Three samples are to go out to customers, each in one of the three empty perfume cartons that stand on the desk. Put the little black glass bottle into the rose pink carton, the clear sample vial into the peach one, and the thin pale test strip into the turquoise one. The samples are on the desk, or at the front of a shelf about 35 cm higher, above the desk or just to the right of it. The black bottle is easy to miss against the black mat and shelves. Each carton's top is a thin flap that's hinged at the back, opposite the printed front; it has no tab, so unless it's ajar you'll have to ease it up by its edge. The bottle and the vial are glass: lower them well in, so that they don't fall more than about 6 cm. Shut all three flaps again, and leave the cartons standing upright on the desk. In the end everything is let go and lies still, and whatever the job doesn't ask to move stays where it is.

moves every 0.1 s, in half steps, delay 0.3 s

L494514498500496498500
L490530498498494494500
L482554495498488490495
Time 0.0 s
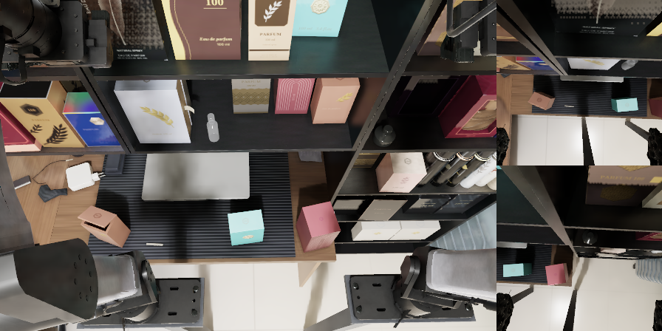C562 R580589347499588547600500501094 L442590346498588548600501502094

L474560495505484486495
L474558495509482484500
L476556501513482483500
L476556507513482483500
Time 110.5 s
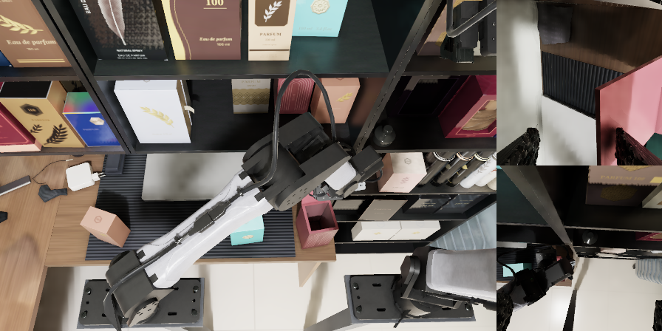C562 R580589347499588547600500501094 L549717362496585552505552415053

L496506496
L496506496
L496506496
L496506498
L496506498
L496506498
L496506498
L496504498
R500516498502498502500 L501492482
R500532494504498504500 L506480464
R498558490506496508494 L500472450
R500564490514494511494 L501462444500496500500
R500566494517492511500 L507456446502494496500
R498564502521490511495 L484462461504486496500
R496564508523488511495 L449470472504478498500
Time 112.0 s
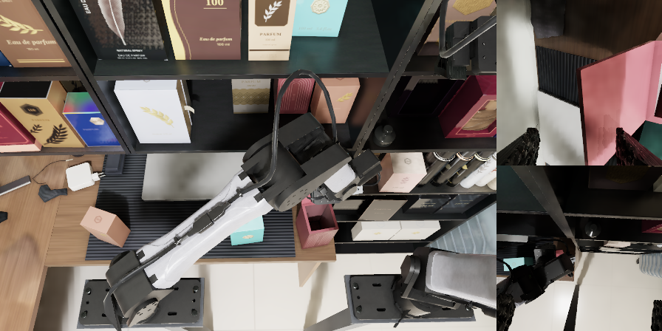C562 R580598344497590544600503501090 L547717358494586550504550414053

R496566508525488513500 L425478480504472498500
R495542512524488509500 L442480489506476498500
R495542512524488509494 L444478499510474496500
R495546512524488509494 L440474507512470493500
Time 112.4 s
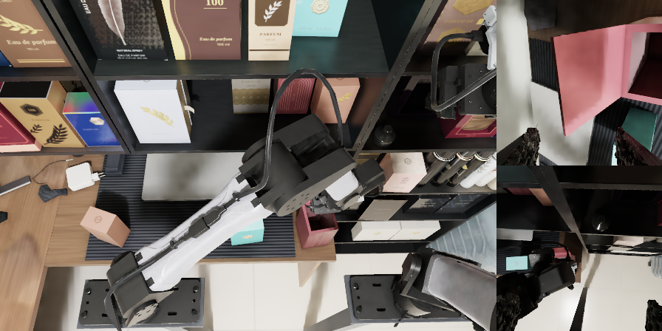C562 R580612340491588546600509502084 L543713351492587548507549413053

R496566502521488511500 L422472506512466495500
R496546506520488509500 L441474511512472493500
R496544508522488509495 L445476511512472493500
R496548508524488509495 L441476509514470493500
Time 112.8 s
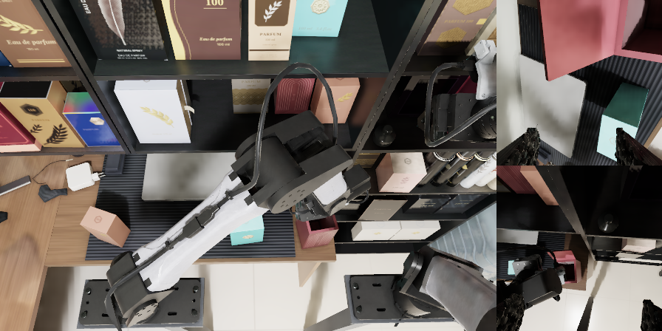C562 R581623338486585551599514505079 L532713346484588545515548413053

R496566500523488511500 L428476505512468493500
R494548504520488509500 L441478509512472495500
R495542512522486507494 L439480509514472495500
R497546518524484507494 L436480507514470495500
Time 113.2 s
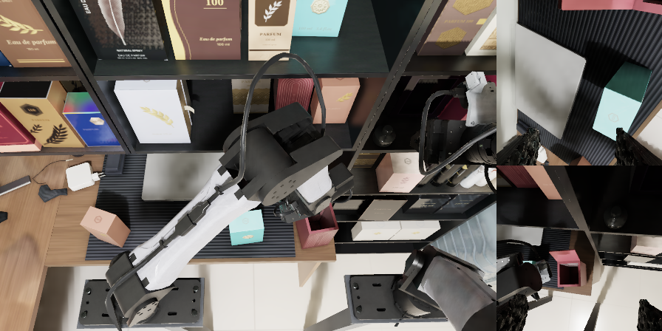C562 R581633337481582553598518507074 L522711345479587544524548416053

R497570512522486509500 L420478500512468495500
R495550512518488509500 L442480507512474497500
R499538528518486503494 L441480509514474495500
R504536544520482499494 L438480507514472495500
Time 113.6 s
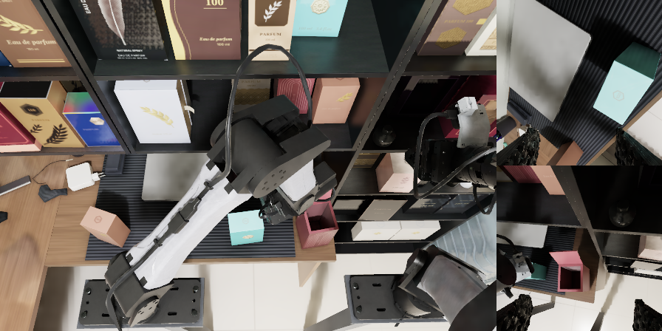C562 R581645335475579557597523511068 L510710344473587541536549420053

R504556546518482499500 L416480498512470497500
R498540534516484501500 L440482505512476499500
R500530550518484495492 L442484507514476499500
R503526568518480491492 L438484505514474499500
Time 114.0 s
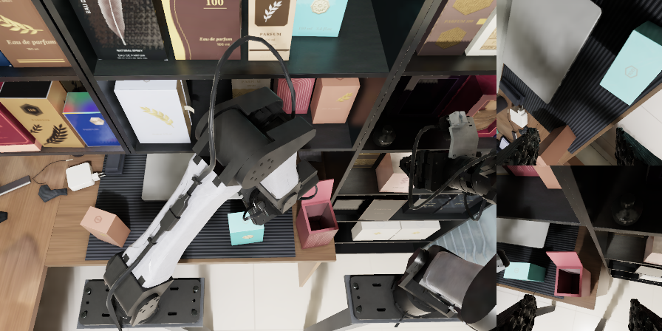C562 R582655337471576557596524516063 L499709342469587538546549426053

R502540580514476491500 L416482500512470499500
R507522564514482491500 L434482503512474499500
R516510577519484487493 L438482505512476499500
R520510583519484483493 L436484503514476499500
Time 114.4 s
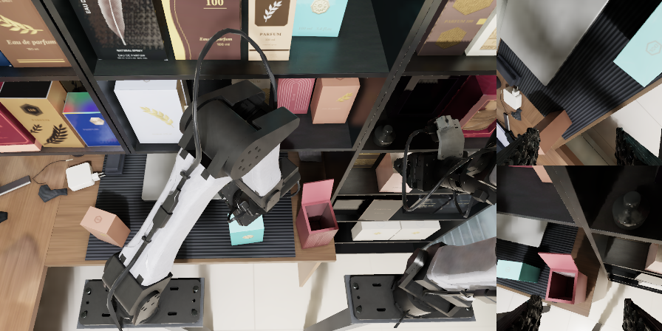C562 R582664342467576556594524523055 L488708341465587534554549432053

R518526591515482483500 L416482498512470501500
R515518567513488487500 L434486501512476501500
R517508557513492487500 L438486503512478501500
R517502553513494487500 L434484503512476501500
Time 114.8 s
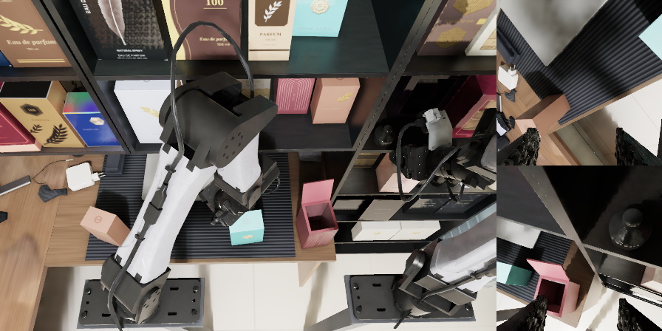C562 R583669352465575556593519532049 L477707339461587530562549439053

R517504559511494486500 L416482498512472503500
R512504545509496488500 L436486501510480502500
R512502541509498488500 L438486501510482504500
R514502541508500490500 L432486501510482504500
